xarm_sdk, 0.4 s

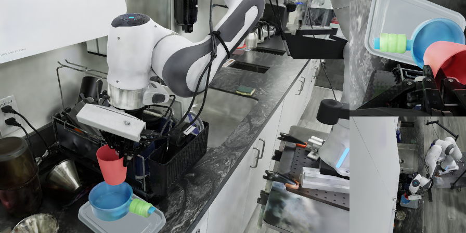R 523 468 334, 13 3 -99, 99 11 13, 4. Camera 159 918 776, 39 -78 -49, -89 -45 1
arm.set_servo_cartesian([523.4, 468.3, 333.7, 172.6, -0.8, 96.3])
arm.set_gripper_position(40)

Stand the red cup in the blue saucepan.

arm.set_servo_cartesian([540.9, 472.7, 290.1, 170.8, 0.1, 94.5])
arm.set_gripper_position(5)
